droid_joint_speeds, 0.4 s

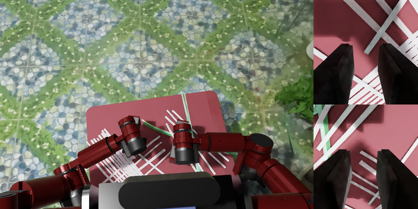R joints 144 -107 10 79 52 -101 15, 274 -72 116, 0 0 -100, -96 27 0, 23. L joints -104 -109 156 -83 -7 106 31, 315 104 72, -2 -1 -100, -98 18 1, 22. Camera 13 19 1246, 38 -2 -93, -6 -100 -1

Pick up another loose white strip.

[0.00, 0.00, 0.00, 0.00, 0.00, 0.00, 0.00, 0.72, -0.07, -0.02, 0.08, 0.07, -0.07, -0.01, 0.03, 0.72]
